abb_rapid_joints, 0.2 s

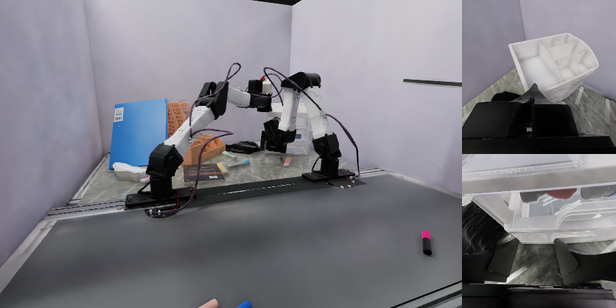R joints 17 115 32 61 46 19, 411 -293 30, 83 -50 -24, -52 -85 -6, 83. L joints -54 146 134 9 0 1, 434 -279 243, 59 -81 -3, -81 -59 -1, 0. Camera -677 316 307, 92 -31 -24, -32 -95 0
T_ROB_R: MoveAbsJ [16.8,114.9,32.1,61.2,46.2,19.3], vmax, fine, tool0;
T_ROB_R: g_MoveTo 83.4;
T_ROB_L: MoveAbsJ [-54.0,145.8,134.4,9.5,0.2,0.7], vmax, fine, tool0;
T_ROB_L: g_MoveTo 0.0;

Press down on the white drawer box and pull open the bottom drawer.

T_ROB_R: MoveAbsJ [16.8,115.0,32.9,61.5,46.9,19.4], vmax, fine, tool0;
T_ROB_R: g_MoveTo 66.5;
T_ROB_L: MoveAbsJ [-54.1,146.6,134.0,5.6,-0.3,0.5], vmax, fine, tool0;
